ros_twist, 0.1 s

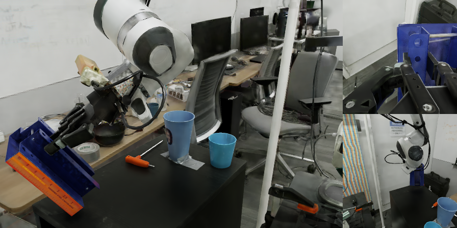R 602 217 181, 49 69 -54, 82 -57 1, 27. Camera 81 565 475, 51 -78 -36, -83 -55 0

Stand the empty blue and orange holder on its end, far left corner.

twist: {linear: {x: -0.068, y: -0.066, z: -0.054}, angular: {x: 0.40, y: -0.39, z: 0.07}}
gripper: {position: 0.000}
